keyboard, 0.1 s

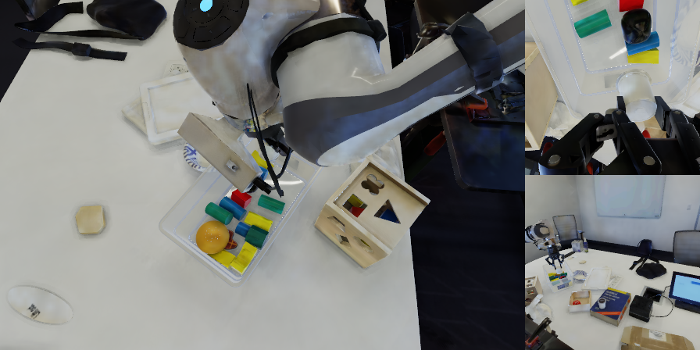R 12 469 313, 16 95 26, -71 -7 70, 38. Camera 647, -1 89 45, 100 1 0

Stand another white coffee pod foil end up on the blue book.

> w14 k2 j1 x38
